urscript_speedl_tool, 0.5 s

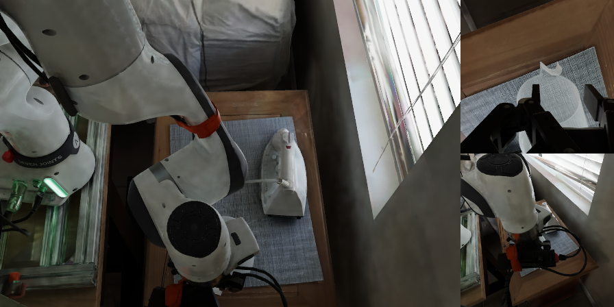R -41 889 226, 1 100 7, -95 -2 31, 50. Camera 1036, 0 87 49, 100 0 0

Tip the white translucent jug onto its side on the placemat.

speedl(in_tool([0.002, 0.000, 0.001, 0.00, 0.00, 0.00]), a=5)
rq_move(108)
